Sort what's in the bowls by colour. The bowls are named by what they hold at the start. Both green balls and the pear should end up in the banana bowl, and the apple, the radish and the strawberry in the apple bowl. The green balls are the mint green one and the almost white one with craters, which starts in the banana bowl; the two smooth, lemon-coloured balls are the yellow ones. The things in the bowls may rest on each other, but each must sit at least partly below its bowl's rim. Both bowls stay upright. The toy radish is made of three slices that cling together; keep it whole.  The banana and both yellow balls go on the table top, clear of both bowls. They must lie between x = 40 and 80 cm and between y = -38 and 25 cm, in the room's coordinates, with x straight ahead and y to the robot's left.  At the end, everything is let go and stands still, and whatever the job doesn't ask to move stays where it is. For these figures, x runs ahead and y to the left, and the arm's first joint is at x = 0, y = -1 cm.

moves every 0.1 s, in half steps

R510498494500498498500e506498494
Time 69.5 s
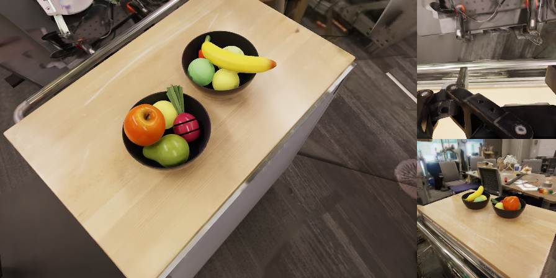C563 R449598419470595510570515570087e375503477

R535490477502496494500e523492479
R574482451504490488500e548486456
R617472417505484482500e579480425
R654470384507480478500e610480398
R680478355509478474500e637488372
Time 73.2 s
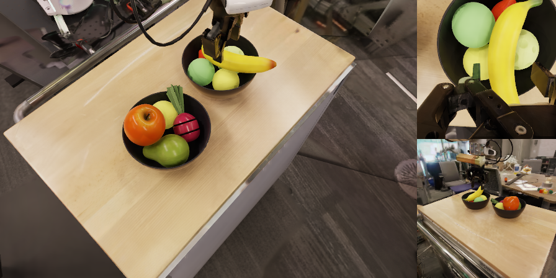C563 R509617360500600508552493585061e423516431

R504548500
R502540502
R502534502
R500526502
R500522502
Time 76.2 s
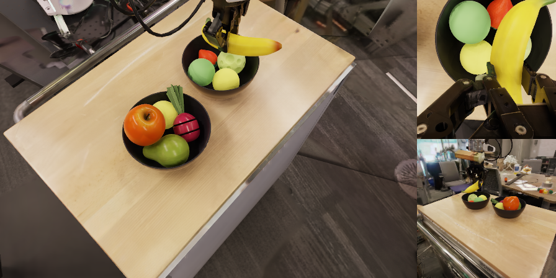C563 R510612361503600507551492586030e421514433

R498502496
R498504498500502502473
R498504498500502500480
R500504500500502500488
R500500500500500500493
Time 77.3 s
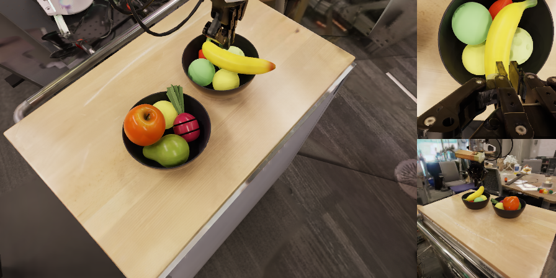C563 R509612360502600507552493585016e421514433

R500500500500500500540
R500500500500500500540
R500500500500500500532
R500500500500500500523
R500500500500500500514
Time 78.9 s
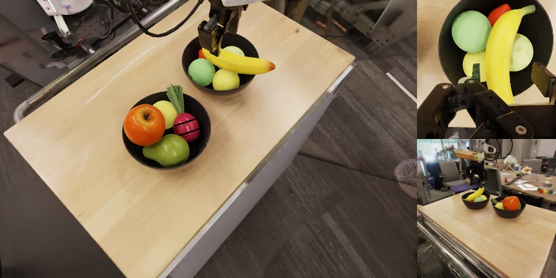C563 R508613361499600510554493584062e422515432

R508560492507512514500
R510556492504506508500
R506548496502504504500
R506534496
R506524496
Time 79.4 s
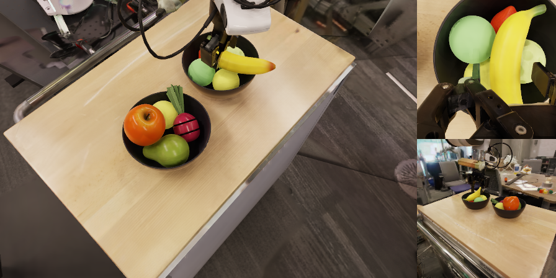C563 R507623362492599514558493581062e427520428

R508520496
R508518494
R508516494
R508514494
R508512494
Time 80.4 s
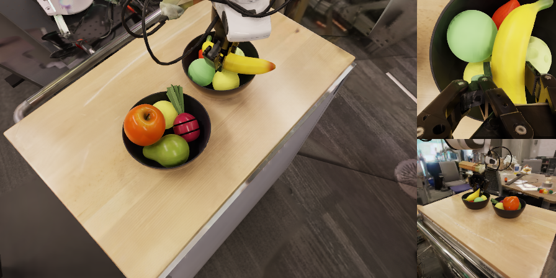C563 R508626361493599513559493581037e428520427

R498500500500500500461
R498498500500500500467
R498488500500500500468
R498476500500500500468
R498460500
R498446500
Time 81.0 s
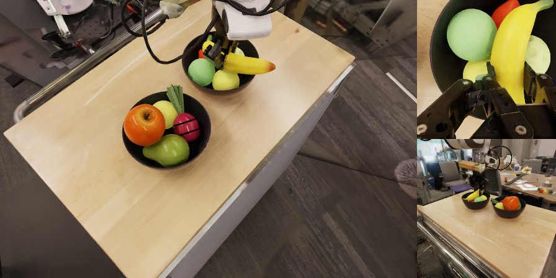C563 R509625361493599513559493581033e428520427

R496426502
R494412504
R492428504
R492450504
R492472504
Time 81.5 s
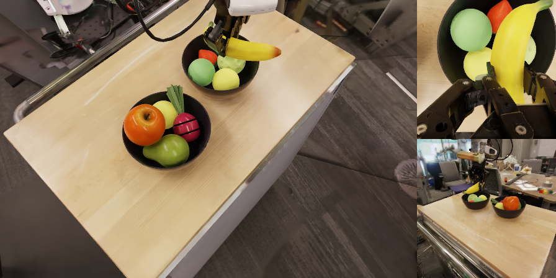C563 R509615360495599512559494581033e426518429

R492486504
R496490502
R498492500
R500494500
hold
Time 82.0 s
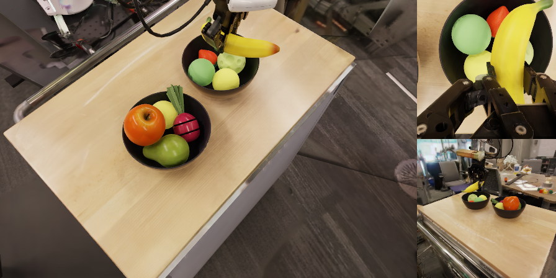C563 R508613361493599513559494581033e426518430

hold
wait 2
R501506530504504500490
R500510560508508500490
R500510562508508500490
R499510584512510500490
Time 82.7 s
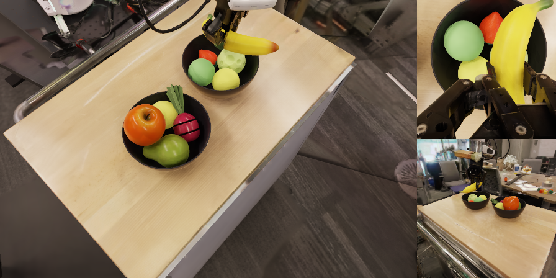C563 R508614364492599514561493579033e426517430

R498508598514512497490
R496508608516514495490
R495510614516516495490
R493514616514516495490
R492516612514516495490
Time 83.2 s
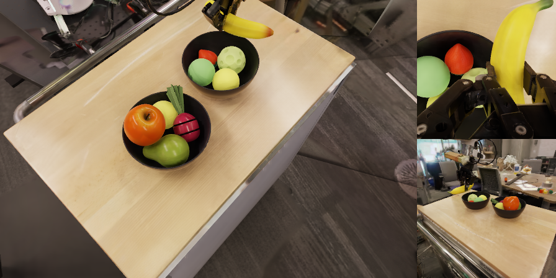C563 R509617382491597524567488573033e424514434

R494522610512516496490
R496528606512518496490
R496532602512518496490
R496542598512516496490
R496550592510516496490
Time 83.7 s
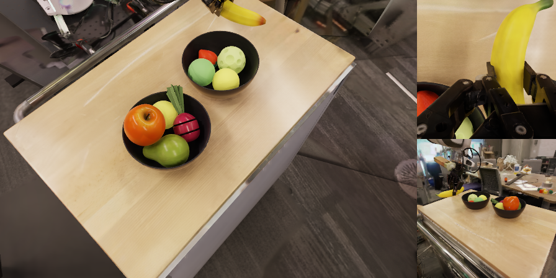C563 R508623400492594533573483567033e422512438

R497544574508514494490
R496550554506512494490
R498554538504510494490
R499552526502508494490
R503552518500506494490
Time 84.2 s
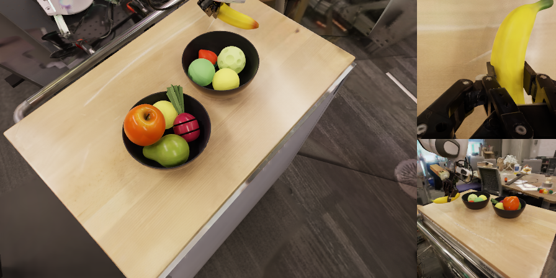C563 R507632407493593536575482563033e423512439

R507546514500506494490
R508540512500504494490
R508528510502504494490
R508518510502504492490
R508512508502504492518
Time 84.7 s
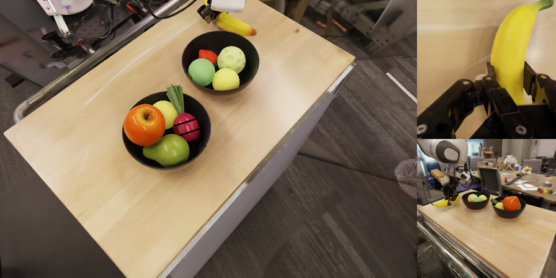C563 R507637408492593536576482563033e424513438

R508508508500504492518
R506506508500504492518
R506506508500504494511
R502492504502502494539
R502478498500500496537
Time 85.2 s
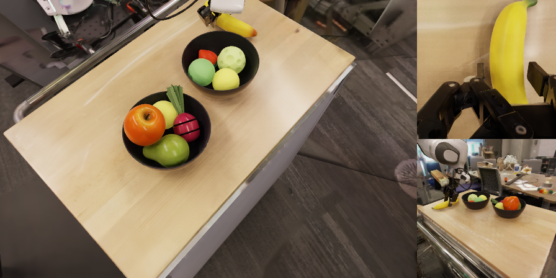C563 R508638408495593536577480561057e424513438

R502454488500498496534
R501436478500498498525
R500418454492502500516
R497408430486506505507
R492404404474510509500
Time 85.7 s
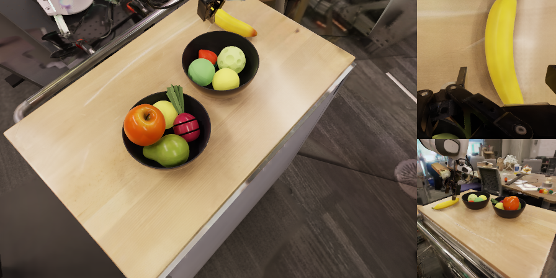C563 R510629404498594533577480561087e422511439

R492402388467514513500
R491402380463518513500
R493404378461520514500
R495406378461520514500
R495406380461522514500
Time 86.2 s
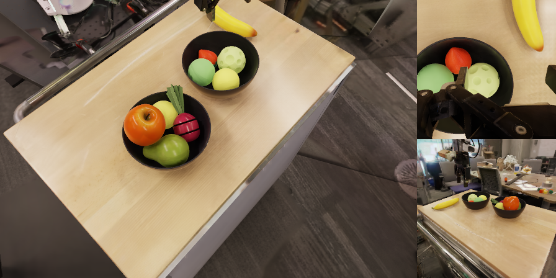C563 R511611380497600509584497555087e418510441

R498414388462520511500
R498420398466518511500
R495446430476514511500
R494468458486510509500
R493488478492506508500
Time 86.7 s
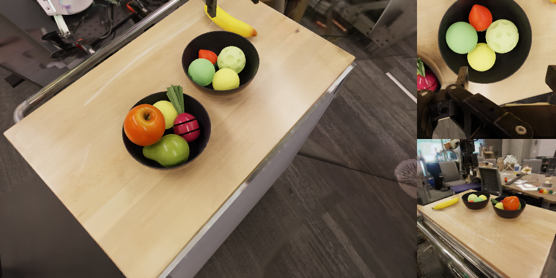C563 R511600367496600493588506547087e418510441

R493496484496504508500
R491498486496502508500
R493498486496502508500
R496498488496502508500
R498498492
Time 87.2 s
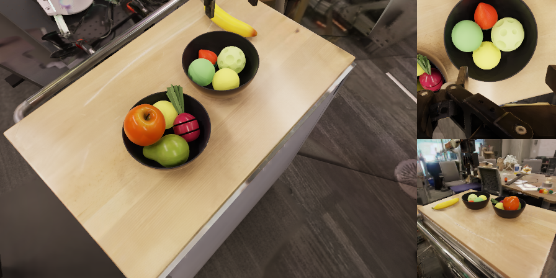C563 R510599365494599492588509546087e419510440

R500498496
hold
hold
hold
hold
hold
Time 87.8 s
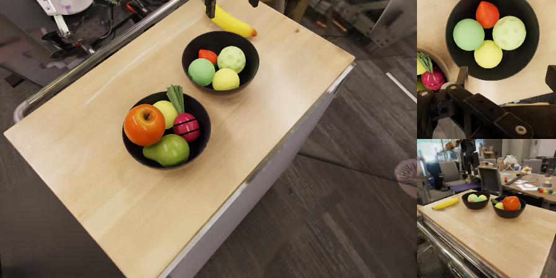C563 R510599365492599491588511546087e420511440

R504526488498500502486
R507552472494500506486
R509556470494500506488
R515572465494500504500
R517580463492500502500
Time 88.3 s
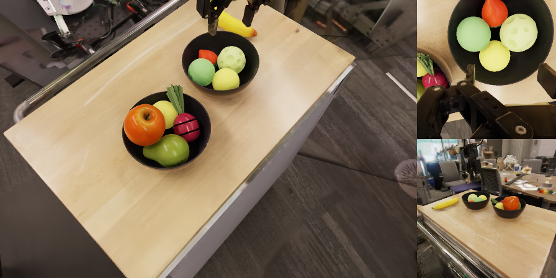C563 R510607361487599490588516546073e424513437

R516588459492500502500
R511594464492500502500
R509598468
R507574476
R505564480
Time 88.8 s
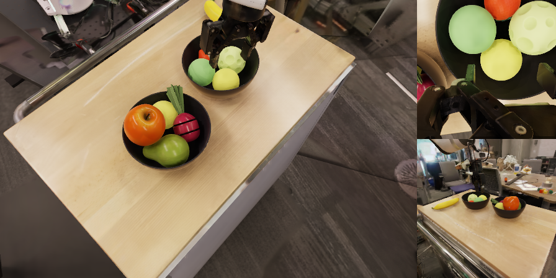C563 R510624356484598487587520545073e430519433

R501556484
R500548488
R498546490
R498540494
R496534494
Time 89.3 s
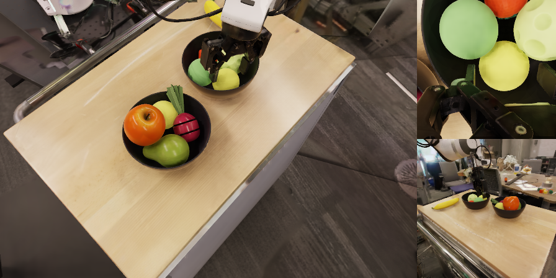C563 R510632354483598487587521545073e433522431

R496526496
R496522496
R498516496
R498514498
R498510498
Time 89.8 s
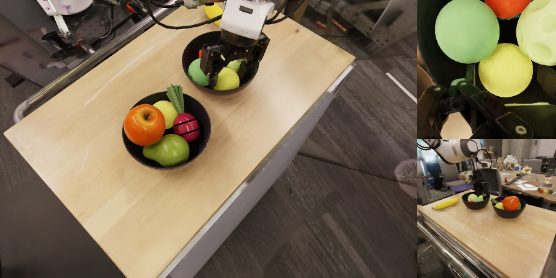C563 R510635354483598487587521545073e433523430

R498508498
R498508498498500496460
R498508498498500496460
R496506500498500496460
R496504500500500496460
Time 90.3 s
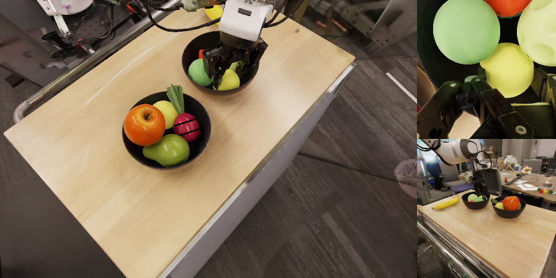C563 R510636353485598486587520545050e433523430

R496498502500500498460
R496496504500500498460
R498482504502500500460
R498466504502500500460
R498440504
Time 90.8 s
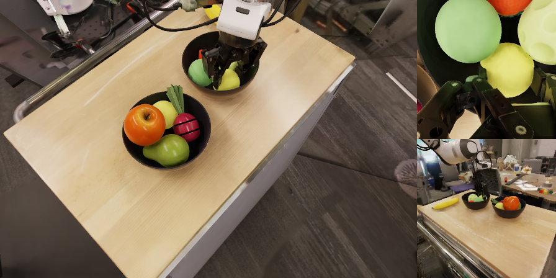C563 R510635353486598485587519544049e432522430

R498418506
R496390508
R496372510
R498400510
R500436510504498504490
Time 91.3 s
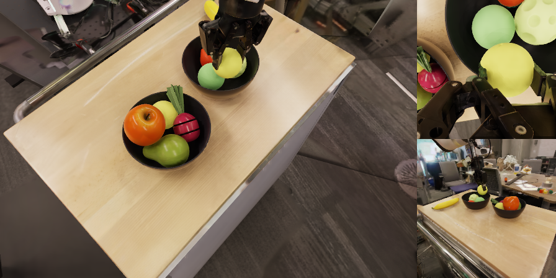C563 R509619353487598484588519543049e428517433

R500472508504496504490
R502492508506496504490
R502496506506496504490
R502496506506496504490
R504496504504496504490
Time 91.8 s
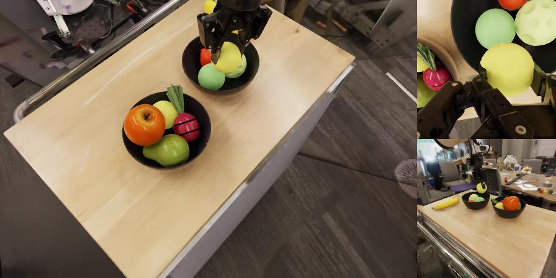C563 R509616353486598485588520544049e427516434

R506496502
R508498500
R506500500
R504502500
R504502502
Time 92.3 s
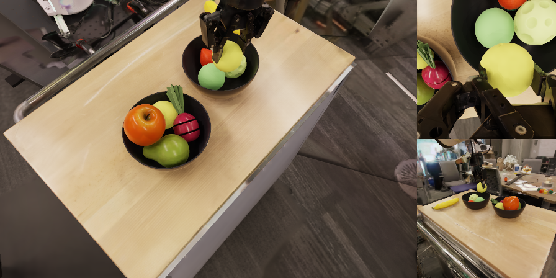C563 R509615353485598485587520545049e428517434

hold
hold
hold
hold
R468496503504500496490
R438494504506500494490
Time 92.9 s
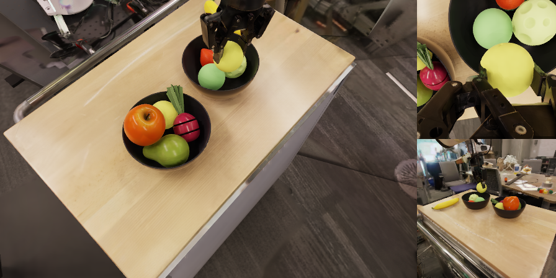C563 R510615354485598486587519545049e428517433

R424492505506502494490
R406490508506502490490
R400490512506500488490
R393492516505500486490
R411494518504500488490
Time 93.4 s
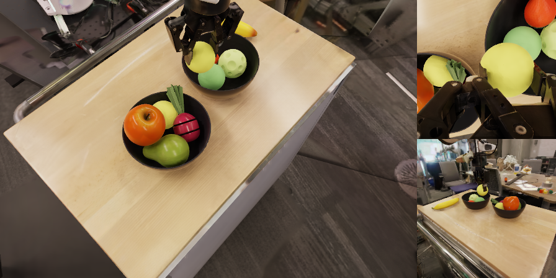C563 R494615353488599493588513545049e419512436

R409500520504500488490
R407506522503500486490
R399512520503500486490
R415510517502500488490
R417520517502500488490
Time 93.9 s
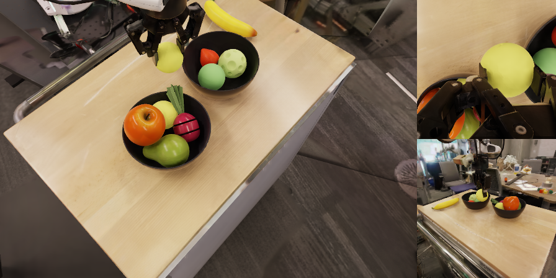C563 R480616353493600498589507545049e410507439

R419532519502500488490
R413544517503500486490
R433536515502500490490
R448546512500500490490
R465558513498500492490
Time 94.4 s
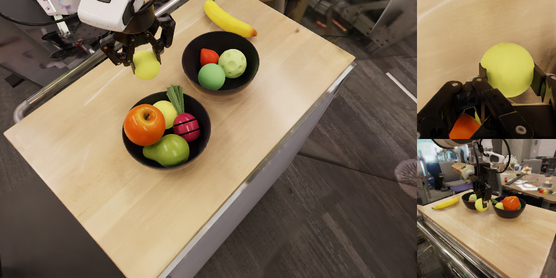C563 R467623355498600502589501545049e406506440

R476564513496500494490
R482566509496502496490
R488558504496502496490
R492548500
R494532498
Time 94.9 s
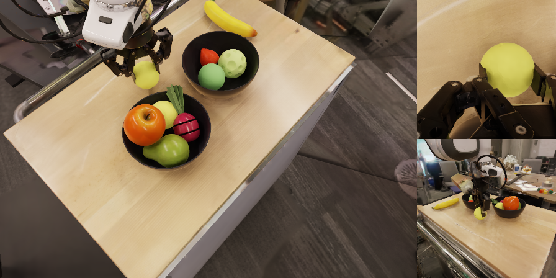C563 R465633356499600502589500545049e407507439

R494518498
R494510498496500496524
R494506498496500496524
R494504498496500496524
R492502500496500498517
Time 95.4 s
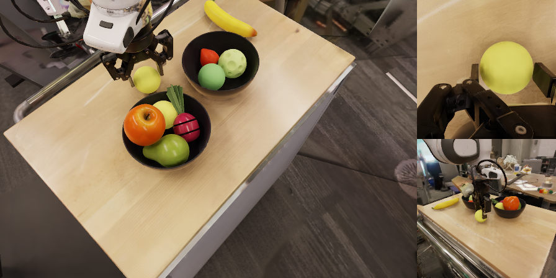C563 R466635356500600502589500545064e408507438

R492486502498500498523
R494468504498500498514
R502444496498500500514
R508428490498500502505
R527416463496500508500
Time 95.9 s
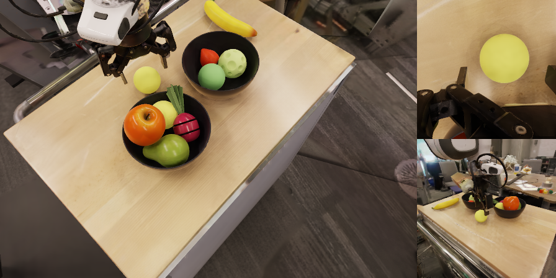C563 R466629354502600499589499545087e406506439

R543406434495500514500
R560402410493502520500
R574406397491504524500
R582412387491506526500
R585420381491506526500
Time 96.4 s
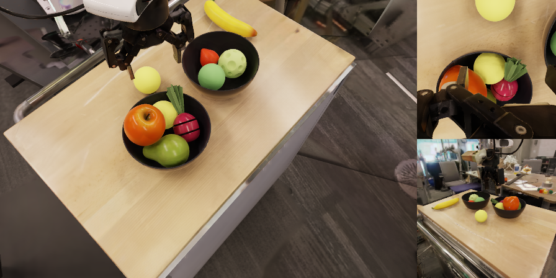C563 R477610340496600494589506546087e411509436

R579428383491506526500
R574434389491506526500
R551458418493506522500
R532478447495508516500
R515494469497508514500
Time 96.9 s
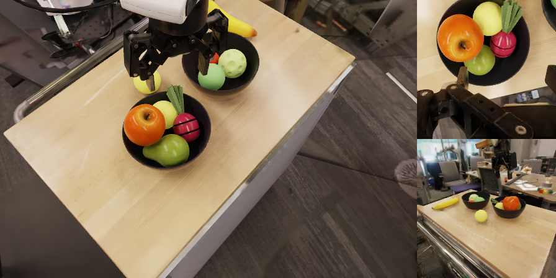C563 R487601326489599491588514546087e421517426

R503496482498506512500
R498494488498506512500
R496494492496506510500
R500494494496506508500
R502498496498504506500
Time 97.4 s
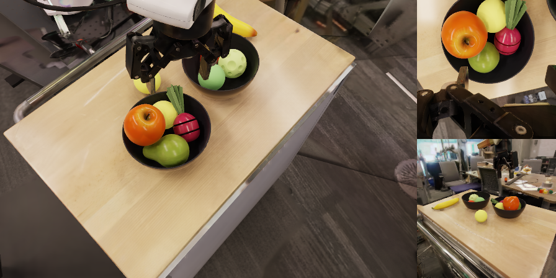C563 R487600324485598490588518544087e423519425

hold
hold
hold
hold
hold
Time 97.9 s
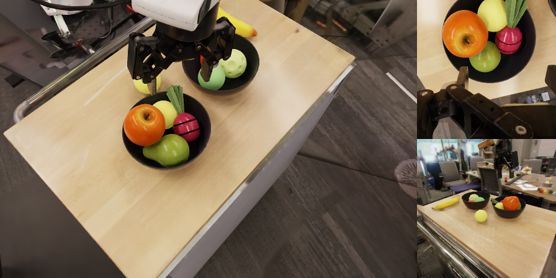C563 R488600324483598490588520542087e425521424

hold
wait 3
R509508476494500508490
R518518449487500517490
R522522443487500517492
R514550447488502512500
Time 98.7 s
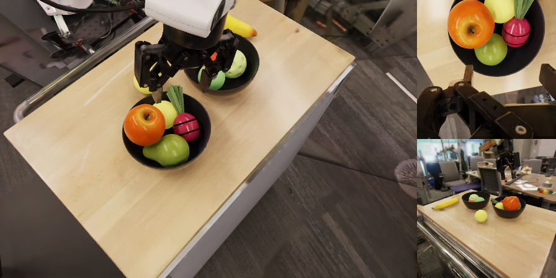C563 R489602319477596486587527542076e428524422

R502572456492502508500
R488588460494502506500
R493568466
R489572470
R487576474
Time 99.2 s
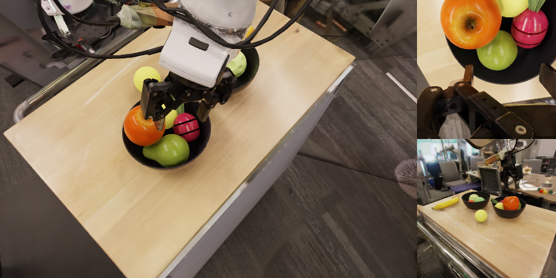C563 R487614315472595484586532540076e432530418

R485572477
R481574479
R481572481
R483564485
R485556487
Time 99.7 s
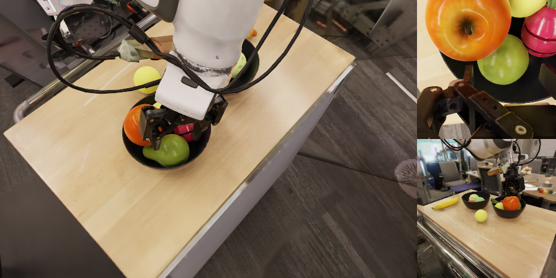C563 R484627312472595484586532540076e433533415

R490546488
R492536490
R494528490
R494524492
R496520492
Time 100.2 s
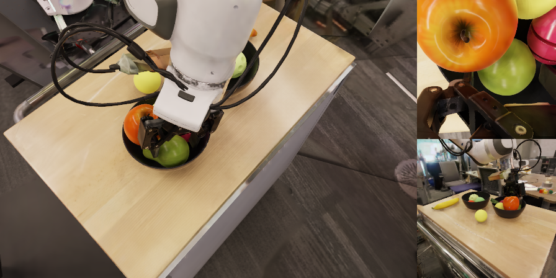C563 R482632311472595484586532540076e433534414

R496518494
R496514494
R498512494
R498512494498500496460
R498512494498500496460
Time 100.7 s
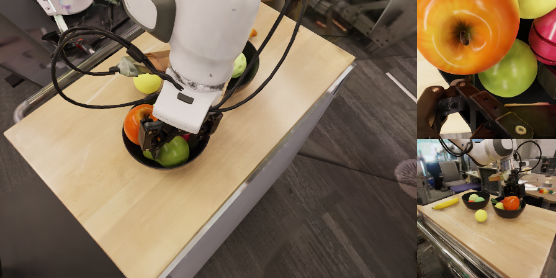C563 R482633310473595483586532540070e433534414

R496510496498500496460
R496510500500500498460
R502498502504484502460
R506488504508470504460
R510480504514456507490
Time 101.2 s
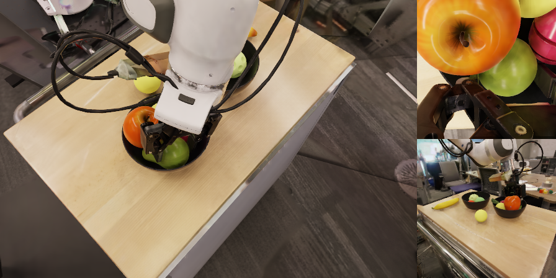C563 R483633309473595482583532546065e433534414

R512472506516450507490
R516458503516450509490
R516446503516450509490
R516410495514464507490
R516382489510478506490
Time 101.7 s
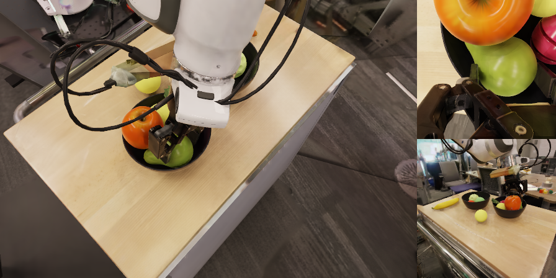C563 R485629309474595481567531567065e432534413

R512358492508488504490
R508348498506492502490
R506388504506494502490
R504432508506496500490
R504470510506496500490
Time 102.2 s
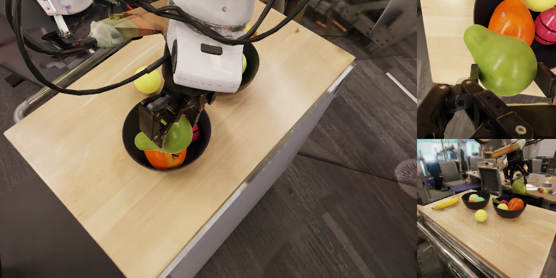C563 R486608307474595481565532569065e431532414

R504490510508496502490
R504492510508496502490
R504492510508496502490
R506490506506496500490
R508494502
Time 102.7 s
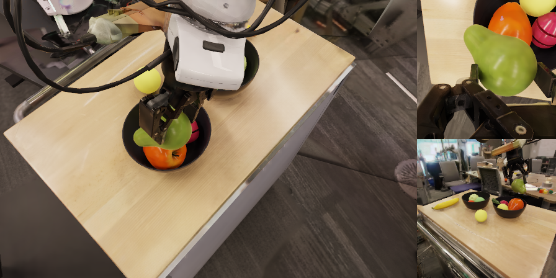C563 R486606308473595482563531571065e431532414

R506498500
R506502500
R504502500
hold
hold
